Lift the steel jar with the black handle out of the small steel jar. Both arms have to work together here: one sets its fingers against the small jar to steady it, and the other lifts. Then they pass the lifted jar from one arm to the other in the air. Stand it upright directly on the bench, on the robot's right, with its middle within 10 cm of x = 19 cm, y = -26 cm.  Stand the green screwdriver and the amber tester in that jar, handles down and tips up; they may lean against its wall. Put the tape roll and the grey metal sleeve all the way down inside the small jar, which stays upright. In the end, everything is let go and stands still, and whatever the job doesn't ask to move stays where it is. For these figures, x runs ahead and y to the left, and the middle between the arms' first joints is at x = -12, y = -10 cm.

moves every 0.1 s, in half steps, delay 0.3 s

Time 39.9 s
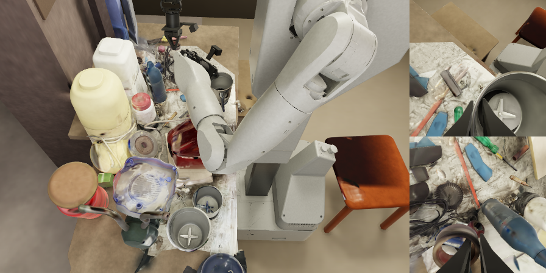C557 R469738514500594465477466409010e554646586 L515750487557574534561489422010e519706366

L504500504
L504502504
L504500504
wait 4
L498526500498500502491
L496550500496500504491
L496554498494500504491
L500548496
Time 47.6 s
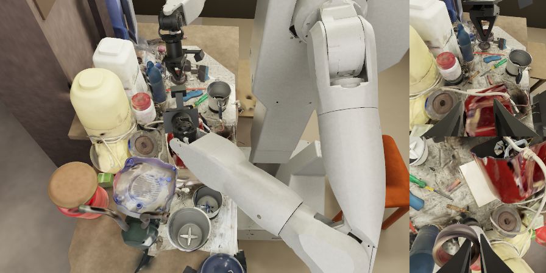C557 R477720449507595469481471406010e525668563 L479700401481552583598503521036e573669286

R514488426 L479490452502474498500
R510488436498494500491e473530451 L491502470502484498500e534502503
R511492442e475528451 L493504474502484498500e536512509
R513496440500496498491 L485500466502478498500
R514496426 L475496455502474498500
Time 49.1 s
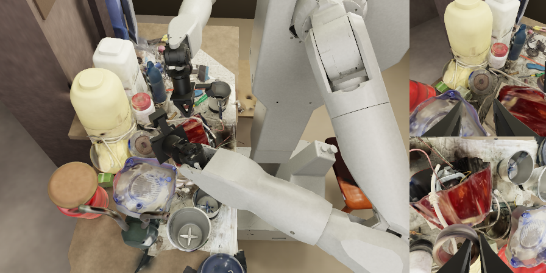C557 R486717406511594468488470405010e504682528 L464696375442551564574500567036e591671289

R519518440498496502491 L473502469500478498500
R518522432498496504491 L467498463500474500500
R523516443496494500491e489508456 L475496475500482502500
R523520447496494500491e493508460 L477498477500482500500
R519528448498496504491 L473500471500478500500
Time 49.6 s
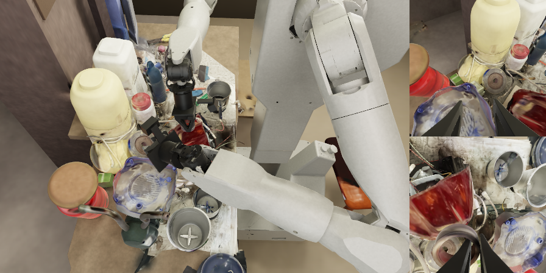C557 R489721392509594468492469405010e501685516 L459697368433553552561499580036e594677294

R517534438498494506491 L467500463500474500500
R523520447496494502491 L477502477502482500500e492510506
R525524451496494502491 L477502477502482500500e488504500
R523536449496494504491 L473500471498478498500
R527546441496492504491 L467500461498474500500
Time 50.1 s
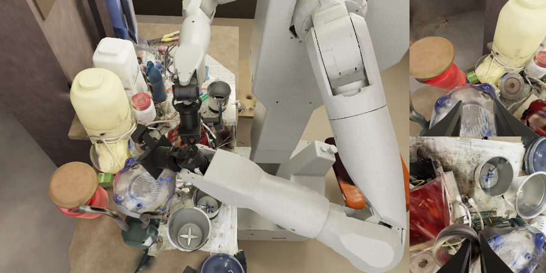C557 R494727378508594466497466406010e500688505 L453698361425553539545498589036e593683299

R527528455498494502491 L475496479502482502500e486508504
R525526457496494502491 L477502479502482500500e484502498
R523534449496494504491 L473502471498478498500
R523544441496494504491 L465500459496472500500
R525530459 L475494479502484502500e480504500
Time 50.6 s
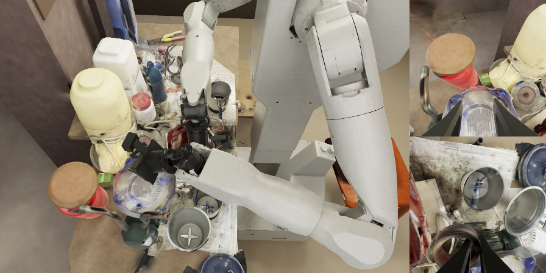C557 R500734368507593464503463407010e502692495 L448699355420555526530498596036e590687301

R529528459498494500491e525524463 L480500482502484500500e478496491
R523534457496494504491e529526461 L473500467498478498500
R521540453496496504491 L469500461496476500500
R525528461 L476496481502484502500e476502499
R517526476500496500491 L484500486502486500500e478488485
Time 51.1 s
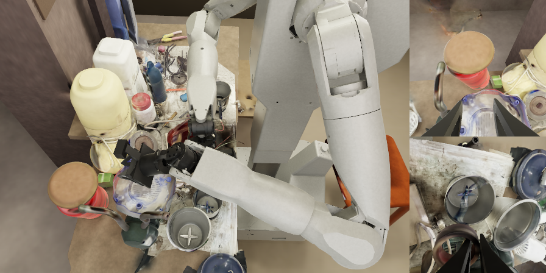C557 R502743358504592462507461408010e505695487 L442700346418556508510501599036e586688302

R508526484 L481498478498488500500
R504528490498498502491e526520489 L479494474496486502500
R504526492e530522491 L482494482500488502500
R516524494 L490500492502492500500e484484482
R512518494 L492500492502492500500e483474472
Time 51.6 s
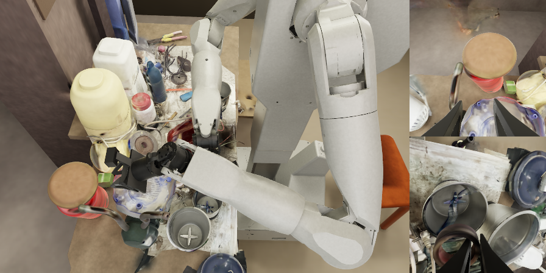C557 R504750352503592460510460409010e508698482 L437700341418556497497501600036e581688301

R506512492 L490496486498494500500
R504512490 L486488480496492502500
R504514492500496500491e520512490 L488494488500492502500
R506510494e522514493 L492498494e490494494
R512508496 L496502498e494490490
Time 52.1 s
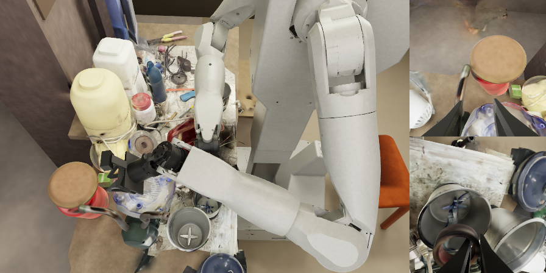C557 R505754351504592460510460409010e512701481 L435700338418557492491501600036e578687300

R508502498
L496494494
L498494496
L498496496
L498496498
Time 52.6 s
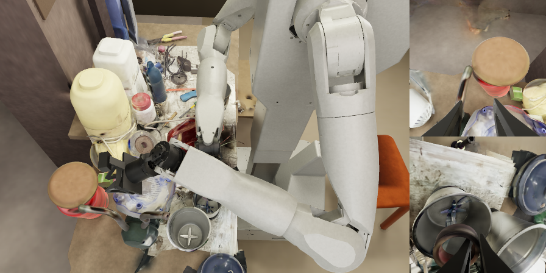C557 R507756350505591460511460409010e514702480 L435702339419558492489500599036e577687299

hold
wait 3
R490518502
R482534506
R482552508
R492560506
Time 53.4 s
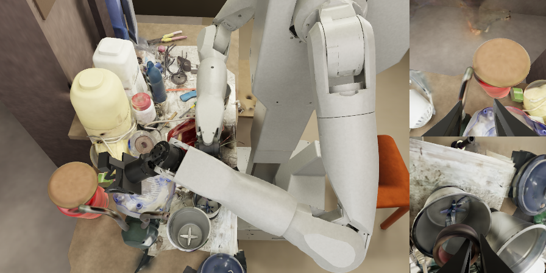C557 R506757350505592460512460409010e515703480 L434701338418557491489500599036e577687299

R502562504e530518495
R508562504e534522493
R516548500
R510532498
R500516500500502500514
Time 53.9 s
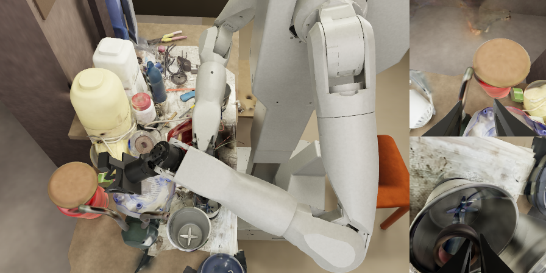C557 R503770351503592461512460409010e517704479 L434701338418557491489500599036e576687299

R500504498498502500510
R502500498498500500508
hold
hold
hold
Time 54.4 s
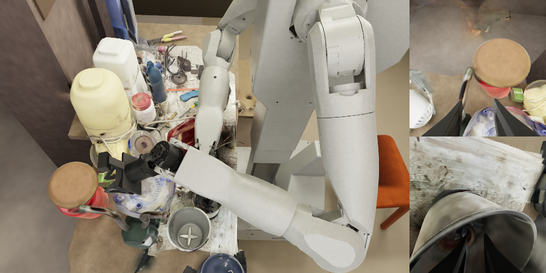C557 R504773350505591460511459409019e520706478 L434701338418557491489500599036e576687299

R500464502
R500424500
R500398496
R490396496
R494436498
R498480502e502502502
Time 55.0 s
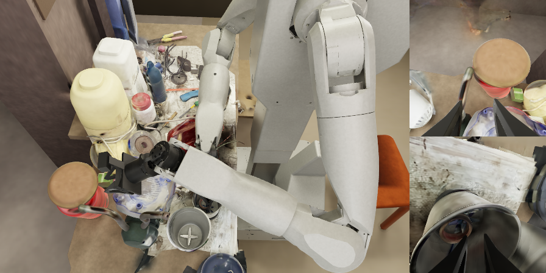C557 R505763351505592461511460409019e519705479 L434701338418557491489500599036e576687299

R496504504e508506502
R504510506
R504506504
R500504504
R500502502
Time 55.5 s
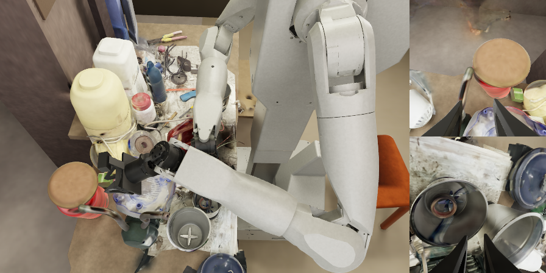C557 R504753350504591459511458410019e517704480 L434701338418557491489500599036e576687299

hold
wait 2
R497476540510510494500
R496452580520520488500
R492438600522526485509
R488438600520526488509
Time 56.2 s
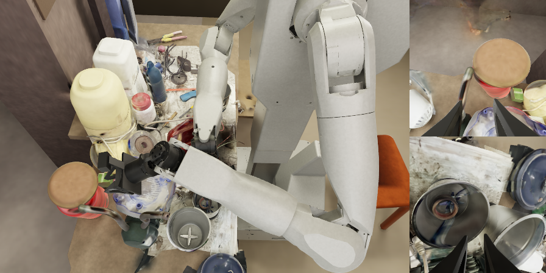C557 R504754353504593463510462408019e517704482 L434701338418557491489500599036e576687299

R494440598520526486509
R494440598520526486500
R492448586518522488505e461468555
R492458572516520490500e449458553
R484460568516518494500
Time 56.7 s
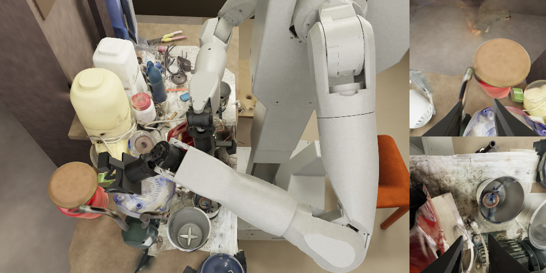C557 R503739378511597480483482403030e515703494 L434701338418557491489500599036e576687299

R487474544510512498500
R497478544508512494500e461460539
R503474556512516490500e451448547
R492462570516520492500e451442555
R474458577516522496505
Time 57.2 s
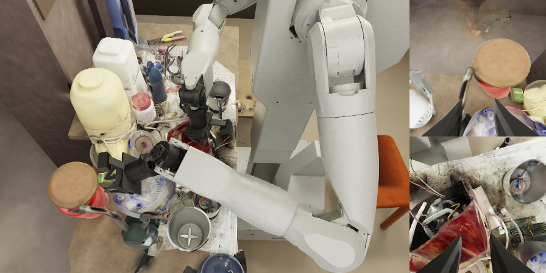C557 R503731392517598489469494405032e508696505 L434701338418557491489500599036e576687299

R486466572516520492505
R500474566514520490500e473450555
R502478566514520490500e467438559
R492470574516522492500
R482468568514522494500
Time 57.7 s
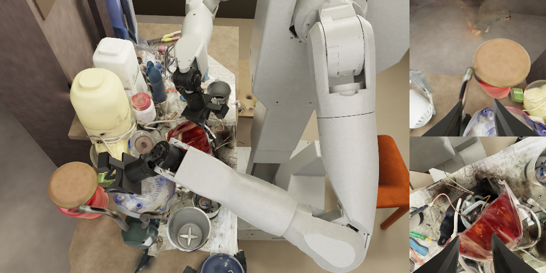C557 R503723408526596498454511412036e501686516 L434701338418557491489500599036e576687299

R492476566514522492505e485446558
R504480570514522490505e483436560
R496478566514520492500
R484476568512522496500
R496484570514524492500e503446562
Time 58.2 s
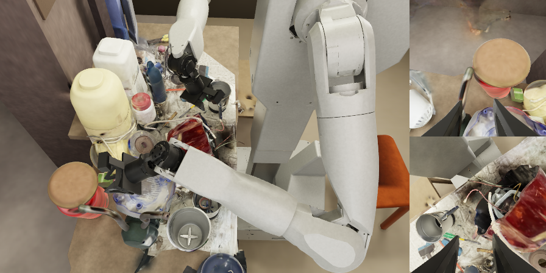C557 R506719425537593505443528423040e498675529 L434701338418557491489500599036e576687299

R502490564512522490500e499442558
R496492570512524494500
R488490570508526498500
R500498570508524496500e530456567
R508510572506526494500e536454571
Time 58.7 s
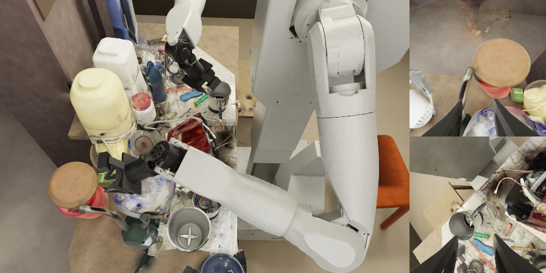C557 R505715441545589507432539438041e500663544 L434701338418557491489500599036e576687299

R502512574506528498500
R496508570504528500500
R502520572502528498500
R512530570500528498500e574482566
R516534572500528498500e578480564
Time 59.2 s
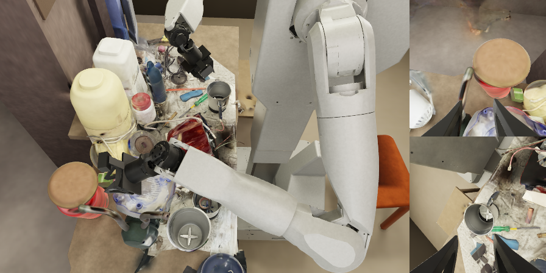C557 R505716458548588501421544456041e510655560 L434701338418557491489500599036e576687299

R512534572500528500500
R508538568496528504500
R514542566496528502500
R518546566494526502500
R515550562494526504500
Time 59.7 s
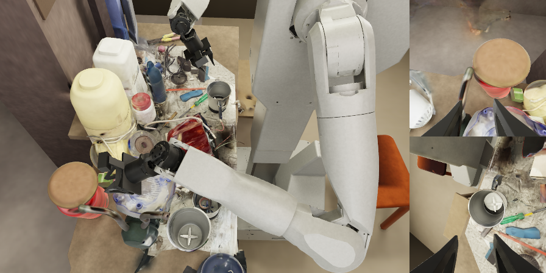C557 R506724473546588488413542474041e528652574 L434701338418557491489500599036e576687299

R515550562494526504500
R517550560494526504500
R513552562494526506500
R513552560494524506500
R513552560494524504500
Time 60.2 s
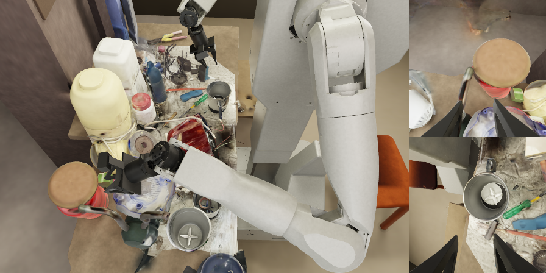C557 R509735487537589473407536491041e547647583 L434701338418557491489500599036e576687299

R511554558492524506500
R511556558492524506500
R515556558494524506500
R513556556494524506500
R515554550494522504500
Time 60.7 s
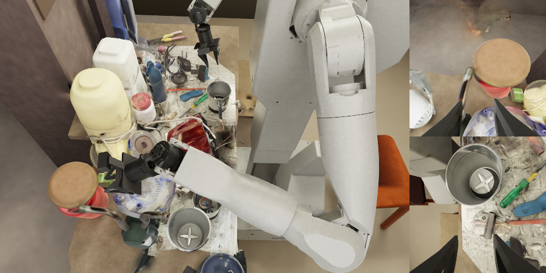C557 R510747499524588459405530508041e560642588 L434701338418557491489500599036e576687299

R513540536498516502500
R508536518500508500500
R504536506498506502500
R504534498496506502500
R508530498
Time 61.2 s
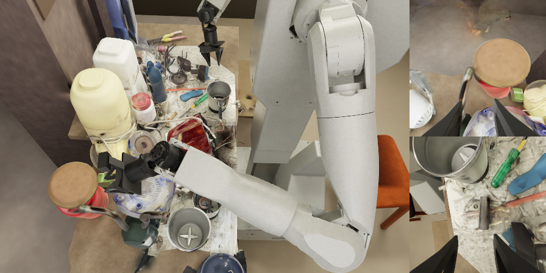C557 R513759510514588454406526522041e566639589 L434701338418557491489500599036e576687299

R508524500
R500520498500502502500
R500518498
R504518498498504500500
R504518498
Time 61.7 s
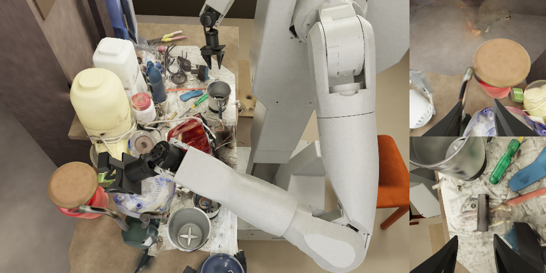C557 R513764510511587452406525524041e566642588 L434701338418557491489500599036e576687299

R502516498
R502510496
R500504496e508508498
Re508506498
R508504498
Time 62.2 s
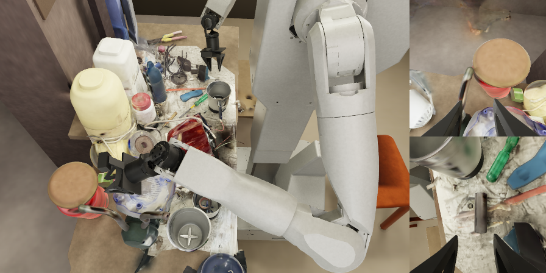C557 R513768510511586451407526525041e565643588 L434701338418557491489500599036e576687299

R510506498
R506502498
hold
hold
hold
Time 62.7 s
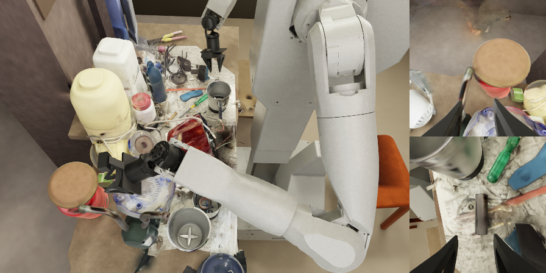C557 R514768510510586450407526525041e566645588 L434701338418557491489500599036e576687299

R500528488
R501556476
R503546476
R507546472
R507556476500502500500
R504552484
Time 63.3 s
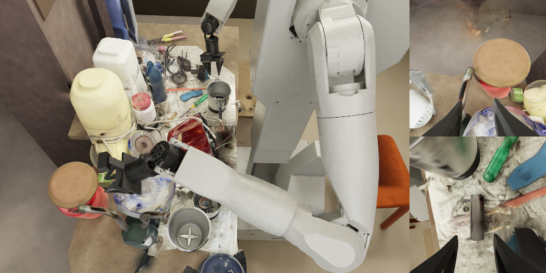C557 R513775507510586451407526526041e564649586 L434701338418557491489500599036e576687299

R510534480
R506520486498500500487
R502520494500500502487
R502514498500500502465
R504506498498500500473
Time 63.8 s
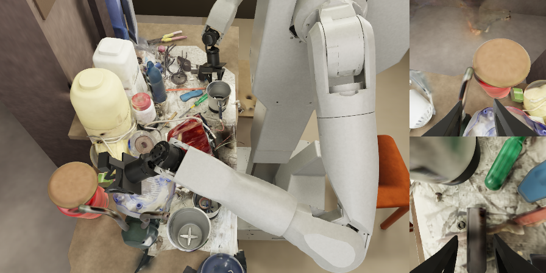C557 R514784503510586450407526526035e561657583 L434701338418557491489500599036e576687299

R504502498498500500477
R504502498500500500477
R504502500500500500477
R502472504
R502444508
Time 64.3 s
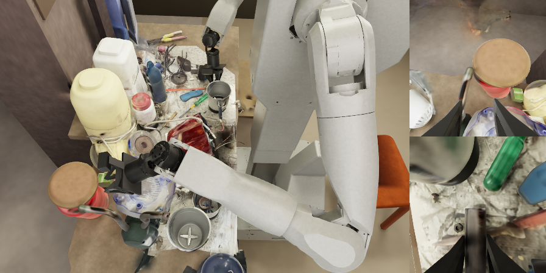C557 R514785503509586450407525526024e561657583 L434701338418557491489500599036e576687299

R498422516
R493418524
R484446518
R486476510
R496494500
R498496498
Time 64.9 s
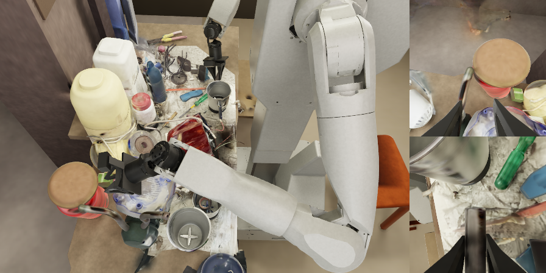C557 R515772506510587451407525526024e564650586 L434701338418557491489500599036e576687299

R498498500
R496498500
hold
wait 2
R466472481500492504490
R433448462500484506490
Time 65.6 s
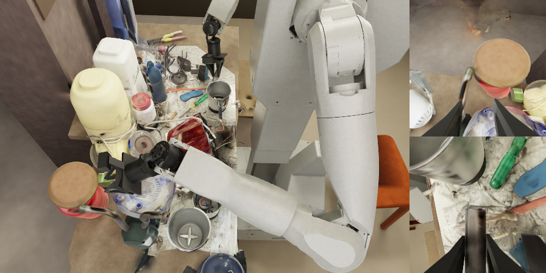C557 R514772506509587451407525526024e563648586 L434701338418557491489500599036e576687299

R405430444498480512490
R392424439496482516490
R407428444498482512490
R415434448498480510490
R411434446498480512490
R405430442498482512490
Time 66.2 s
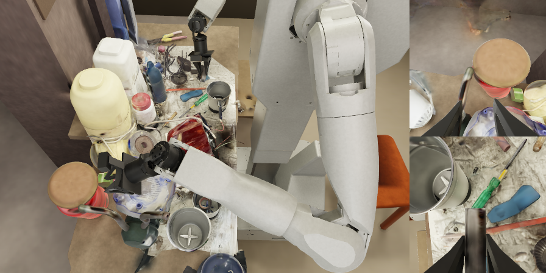C557 R497758496512587452403520513024e556651584 L434701338418557491489500599036e576687299

R409428442500482512490
R411428440498480512490e439528469
R416430432498478514490e437530463
R424436426498478514490
R446442413498476510490
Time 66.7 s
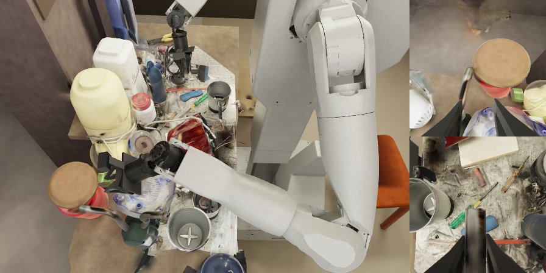C557 R477741483514588454401513494024e542655579 L434701338418557491489500599036e576687299

R450438405496476512490
R464446409496478514490
R480458418498480512490
R492466426498482508490
R497480454498490504490e475516475
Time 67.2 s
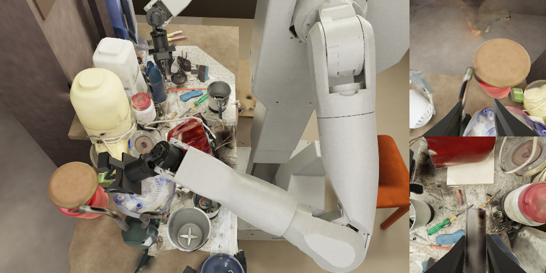C557 R462727464513589455403502476024e527660569 L434701338418557491489500599036e576687299

R503484452498490506490e481518474
R515486440498486506490
R520484427498484506490
R515484442496488504490
R517486446498490506490
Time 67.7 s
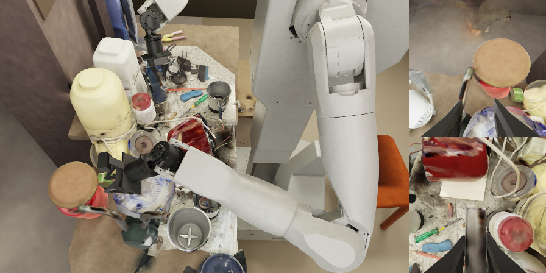C557 R462722451512589457406496465024e518663562 L434701338418557491489500599036e576687299

R523490445500490506490
R526490433498488508490
R523490445496490504490
R525494447496490504490
R525496445498490506490
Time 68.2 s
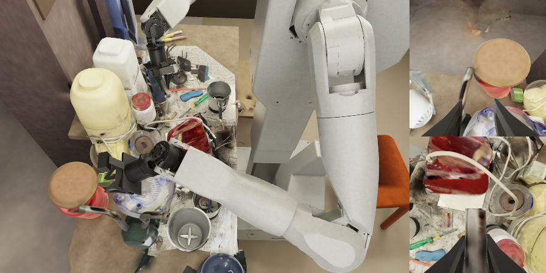C557 R467719437513589457410492456024e512666555 L434701338418557491489500599036e576687299

R528496433498488508490
R523492445498490506490e485522464
R525494445496488506490e487524462
R527502441498488506490
R534508431498486506490
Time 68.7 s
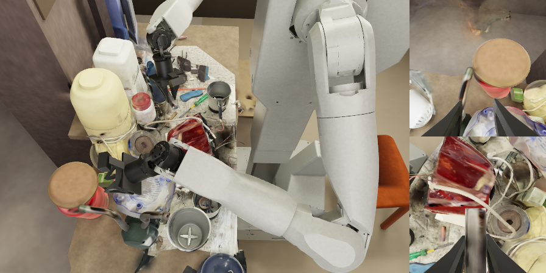C557 R474718423515589457415489448024e507669547 L434701338418557491489500599036e576687299

R527502447498490502490
R525502447496490504490
R521506443498490506490
R526510431498486508490
R525504445496488504490
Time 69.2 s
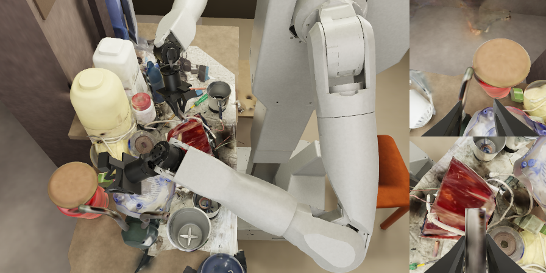C557 R481719411516589458421486441024e503674537 L434701338418557491489500599036e576687299

R521504447496488506490
R519514444498488508490
R524518429498484508490
R523508445496488504490
R519510450496488504490e495518456
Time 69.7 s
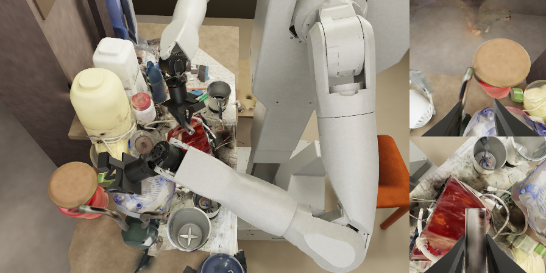C557 R486723399515590459428482434024e499677528 L434701338418557491489500599036e576687299

R517520446496486506490
R522530433498484508490
R525516447498488504490
R527518449498486502490
R519526444496484506490
